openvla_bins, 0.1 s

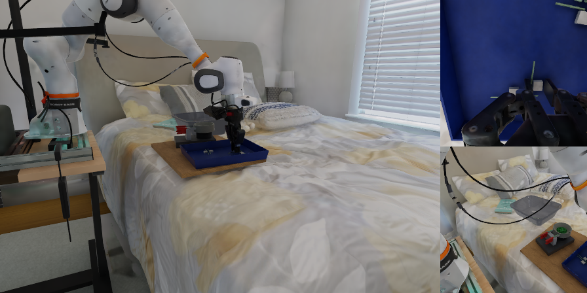R 61 8 1129, 7 95 30, -37 -25 89, 25. Camera 344, 0 -97 -25

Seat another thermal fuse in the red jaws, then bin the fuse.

126 126 128 128 128 128 0
